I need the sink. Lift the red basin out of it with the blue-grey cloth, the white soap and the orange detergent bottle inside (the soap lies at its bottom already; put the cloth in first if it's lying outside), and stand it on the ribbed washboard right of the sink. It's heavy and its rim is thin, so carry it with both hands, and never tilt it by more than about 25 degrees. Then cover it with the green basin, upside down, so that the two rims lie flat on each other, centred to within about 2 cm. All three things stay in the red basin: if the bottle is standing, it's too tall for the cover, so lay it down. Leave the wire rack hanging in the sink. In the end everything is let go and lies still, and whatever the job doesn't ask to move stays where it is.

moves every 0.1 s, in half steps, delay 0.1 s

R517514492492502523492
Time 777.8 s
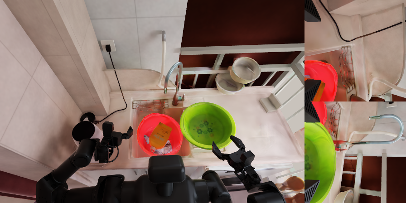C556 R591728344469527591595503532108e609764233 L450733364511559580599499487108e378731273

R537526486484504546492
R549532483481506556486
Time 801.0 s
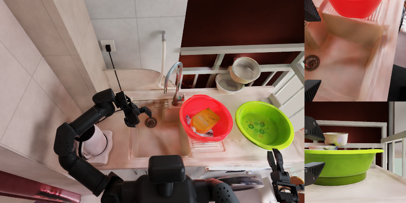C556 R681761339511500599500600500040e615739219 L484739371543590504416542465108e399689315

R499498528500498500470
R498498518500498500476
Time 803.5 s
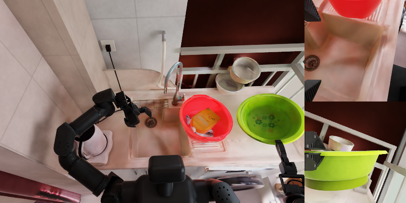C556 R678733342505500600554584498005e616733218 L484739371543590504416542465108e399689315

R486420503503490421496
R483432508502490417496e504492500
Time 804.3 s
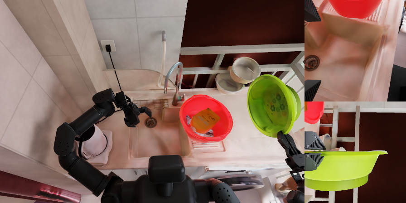C556 R666713346483498599597482516005e617737220 L484739371543590504416542465108e399689315

R421474519521482422496
R416478520523480422496
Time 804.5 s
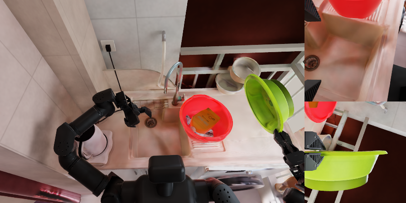C556 R656710348474498596582446521005e618742224 L484739371543590504416542465108e399689315

R416480522525480423496
R418494522524478431496
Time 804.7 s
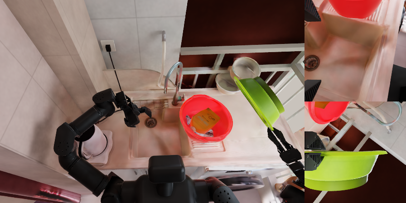C556 R649709349468499595567429522005e620745227 L484739371543590504416542465108e399689315

R418504522520478438496e528514542
R416520526517476448496e528506540
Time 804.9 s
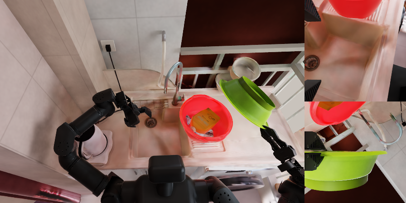C556 R640710351460501592545413521005e623747231 L484739371543590504416542465108e399689315

R412534526514474454496
R416546526512476461496
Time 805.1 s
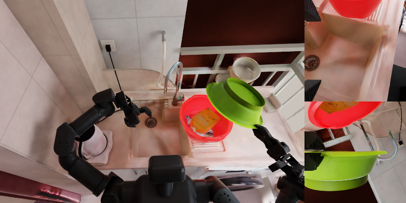C556 R630714354452506587527406521005e625748235 L484739371543590504416542465108e399689315

R420548524513476465496
R429552519511480473496
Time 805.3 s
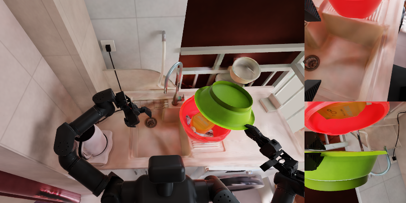C556 R622720356445510583511402519005e626750239 L484739371543590504416542465108e399689315

R437554514512486477496e502516520
R448558507510492483496e488524505
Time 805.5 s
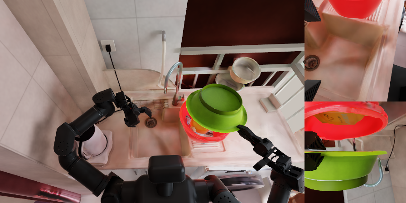C556 R616726358442512581501401515005e627752241 L484739371543590504416542465108e399689315

R456564500509494489496
R476536500508498497496
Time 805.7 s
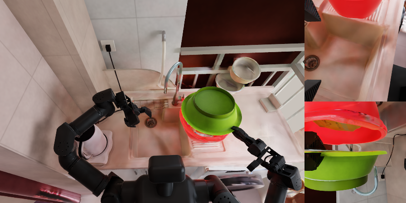C556 R611733358441514580495401513005e625755242 L484739371543590504416542465108e399689315

R492504501
R496492500
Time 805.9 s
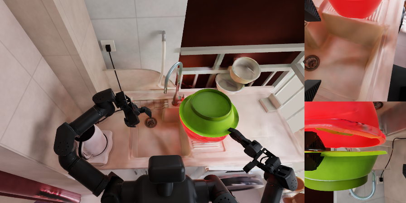C556 R610734358441513580495401512005e624757242 L484739371543590504416542465108e399689315

R498494500
R498494500
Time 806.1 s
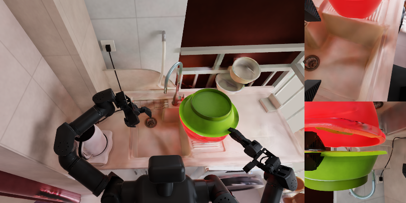C556 R610734358441513580495401512005e624757242 L484739371543590504416542465108e399689315

R498496500
hold
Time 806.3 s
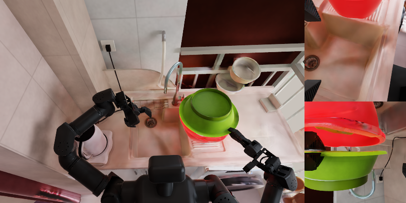C556 R610734358441512580496401511005e624757242 L484739371543590504416542465108e399689315

hold
hold
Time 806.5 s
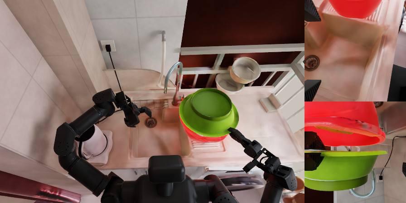C556 R610734358441511580496401511005e623757242 L484739371543590504416542465108e399689315

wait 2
R498514498
R498530498
R500536498
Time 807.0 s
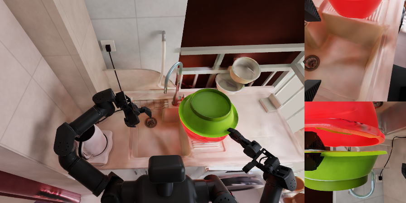C556 R609737357441512580495401511005e622758242 L484739371543590504416542465108e399689315

R500532498
R500520498498500500509
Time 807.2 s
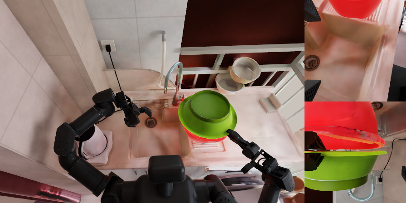C556 R609741357441512580496401511005e621760242 L484739371543590504416542465108e399689315

R502512500
R502502500500500500515
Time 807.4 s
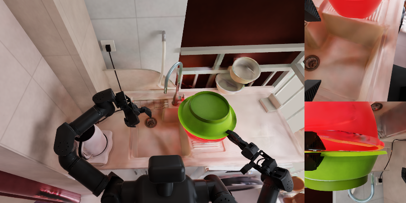C556 R609741357441512580496401511005e621760242 L484739371543590504416542465108e399689315

R502496502500500500515
R502496502498500500512
